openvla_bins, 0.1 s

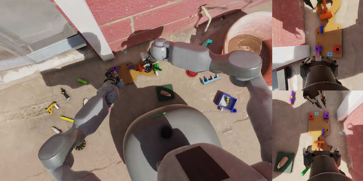R 46 -161 1073, -24 13 96, -29 -95 5, 74. L -168 -118 1086, -12 -46 88, 26 84 47, 21. Camera 1142, 0 -5 -100

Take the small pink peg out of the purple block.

128 128 128 128 128 128 196 128 128 128 128 128 128 59
